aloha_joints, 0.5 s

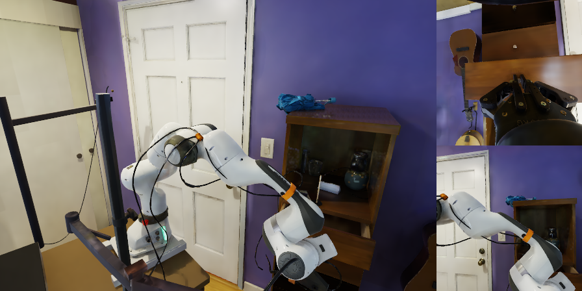R joints -82 41 8 -94 68 112 -129, 376 -591 -453, 87 22 -43, -23 97 3, 14. Camera -383 -922 184, 61 73 -31, 77 -64 0
[-1.426, 0.722, 0.137, -1.642, 1.183, 1.952, -2.252, 0.16]

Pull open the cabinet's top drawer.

[-1.523, 0.796, 0.091, -1.516, 1.108, 1.795, -2.269, 0.00]
